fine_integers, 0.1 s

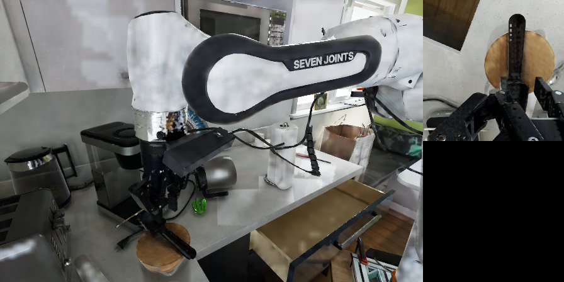R 554 269 286, 5 0 -100, 16 99 0, 36. Camera 324 535 568, 40 -84 -36, -90 -43 0
55443,26855,28648,2413,30804,-7,3649

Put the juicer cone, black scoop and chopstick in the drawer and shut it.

55208,26872,27277,2404,30782,-11,3675
